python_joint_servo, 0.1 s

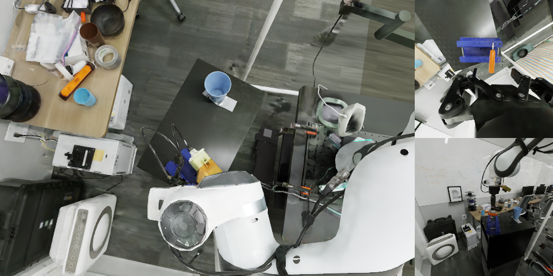R joints 19 12 3 -120 -2 133 -30, 533 217 221, 1 -1 -100, -80 60 -1, 88. Camera 513 133 906, 3 -12 -99, -98 -21 0
arm.servo_j([0.336, 0.208, 0.056, -2.103, -0.042, 2.325, -0.521])
arm.gripper.move(0.088)

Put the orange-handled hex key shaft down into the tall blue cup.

arm.servo_j([0.336, 0.211, 0.056, -2.106, -0.043, 2.331, -0.522])
